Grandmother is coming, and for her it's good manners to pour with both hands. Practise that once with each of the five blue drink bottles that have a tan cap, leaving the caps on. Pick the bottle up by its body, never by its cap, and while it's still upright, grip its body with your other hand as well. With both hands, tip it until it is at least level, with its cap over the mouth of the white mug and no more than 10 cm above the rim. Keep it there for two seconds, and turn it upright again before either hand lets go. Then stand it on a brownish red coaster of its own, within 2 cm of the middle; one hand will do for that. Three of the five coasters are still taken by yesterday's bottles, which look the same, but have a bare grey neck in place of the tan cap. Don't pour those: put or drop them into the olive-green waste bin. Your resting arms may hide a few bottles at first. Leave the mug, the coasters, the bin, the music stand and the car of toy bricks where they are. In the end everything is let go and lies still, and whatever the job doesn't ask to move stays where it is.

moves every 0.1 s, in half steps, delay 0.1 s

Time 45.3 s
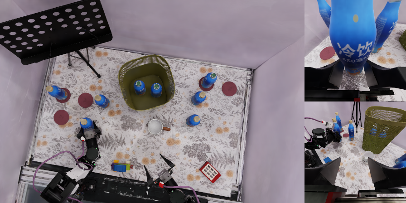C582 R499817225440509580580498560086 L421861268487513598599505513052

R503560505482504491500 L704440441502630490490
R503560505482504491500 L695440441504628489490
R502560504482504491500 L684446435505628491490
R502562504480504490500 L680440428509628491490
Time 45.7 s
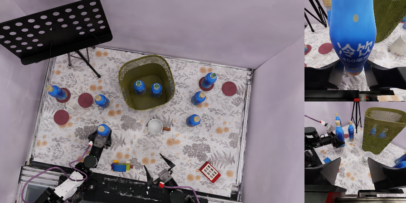C582 R499816225440508580580498560086 L445858259544516589590501456052

R502562504480504490500 L680420421516630486490
R502562504482504489500 L679414411517632484490
R503558503483504488500 L676420399514636483490
R505542502487504491500 L663430396512634483490
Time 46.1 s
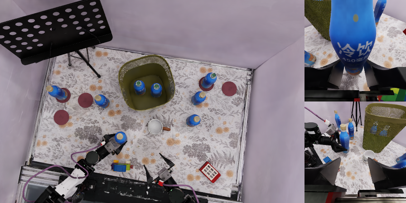C582 R499822226442514580581500559086 L469855248586517549550496414052

R504518500494502496500 L654438396510630484490
L636440404512618483490
R500494500 L624440410512606483490
R500494500 L586444438513574485490
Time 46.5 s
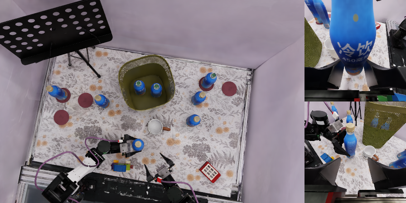C582 R500825226443518580581500558086 L490852238599513497498493400052

R500494500 L555452466513546485490
R500494500 L524464485510524489490
R500494500 L514470491507516492490
R500494500 L512470497507512492490
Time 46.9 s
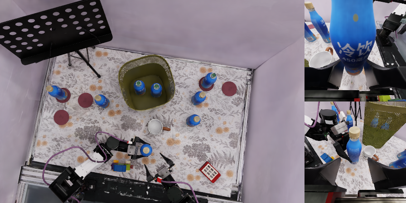C582 R500825226443519580581500558086 L496850234598510482482495402052

R500496500 L511468499509510491490
R498496501 L511470499507508492490
L510472498507508492490
L508474498506508493490
